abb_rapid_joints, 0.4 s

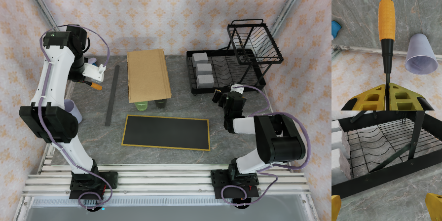R joints 2 88 23 40 16 12, 384 -330 95, 88 -23 -41, -29 -95 -9, 96. L joints 1 105 116 -88 -19 92, 371 347 260, 21 32 -92, -98 6 -21, 4. Camera -131 -2 854, 49 -1 -87, -2 -100 0
T_ROB_R: MoveAbsJ [2.2,87.7,23.2,39.7,16.2,12.3], vmax, fine, tool0;
T_ROB_R: g_MoveTo 95.6;
T_ROB_L: MoveAbsJ [0.9,105.4,116.5,-88.1,-18.7,92.4], vmax, fine, tool0;
T_ROB_L: g_MoveTo 4.3;

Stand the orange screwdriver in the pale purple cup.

T_ROB_L: MoveAbsJ [2.0,105.6,117.5,-88.4,-23.1,94.5], vmax, fine, tool0;
T_ROB_L: g_MoveTo 0.0;
